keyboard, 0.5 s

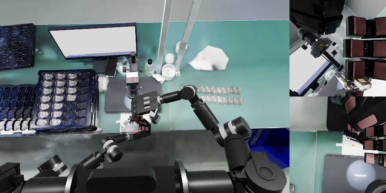R 39 1249 322, -26 54 -80, -48 65 59, 71, tips -30 89 163, -14 164 189, -20 188 165, -17 207 137. L -50 1396 370, -23 74 63, -91 6 -41, 0, tips -14 -101 156, -23 -89 112, -30 -107 89, -29 -126 65. Camera 1466, 1 94 34, 100 -1 0

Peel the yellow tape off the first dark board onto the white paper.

R> a25 f8 x1 L> f1
